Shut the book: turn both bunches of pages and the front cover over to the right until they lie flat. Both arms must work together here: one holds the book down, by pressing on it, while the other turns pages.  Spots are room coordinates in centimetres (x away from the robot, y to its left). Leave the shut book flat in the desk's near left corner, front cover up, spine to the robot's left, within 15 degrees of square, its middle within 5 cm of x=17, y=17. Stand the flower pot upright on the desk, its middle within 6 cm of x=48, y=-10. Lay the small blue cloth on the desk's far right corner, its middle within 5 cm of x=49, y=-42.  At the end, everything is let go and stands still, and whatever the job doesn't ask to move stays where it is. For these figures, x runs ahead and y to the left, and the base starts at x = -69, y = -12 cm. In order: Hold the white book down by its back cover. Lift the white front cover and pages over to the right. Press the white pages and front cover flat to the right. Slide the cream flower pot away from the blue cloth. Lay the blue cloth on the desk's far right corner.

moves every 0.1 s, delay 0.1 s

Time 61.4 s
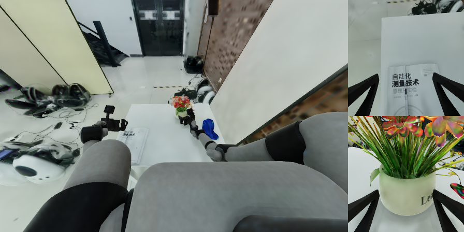C546 R516649402452516586587499549089e550593288 L413619352507564577600500491088e445604239

R476508507499495500500
R473499507501495502500 L502497500
R475494510502495501500 L501494501
R482499509501497500500 L500497501e489509503
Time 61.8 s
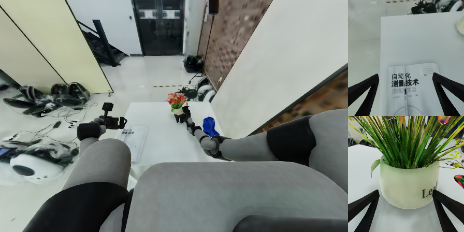C546 R507645405447517583584500554089e546589293 L413614352507563577600500490088e443603240

R486503505500497499500 Le490507501
R489504503 L498499498
R492503503 L499498499
R491502502 L499497500
